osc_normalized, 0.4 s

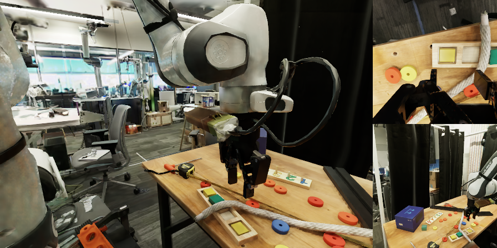R 377 -117 119, 1 0 -100, 36 93 1, 50. Camera 54 -315 338, 65 73 -21, 75 -67 -2

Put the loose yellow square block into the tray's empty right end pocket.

[-0.001, 0.002, 0.000, 0.000, 0.000, 0.000, -0.21]
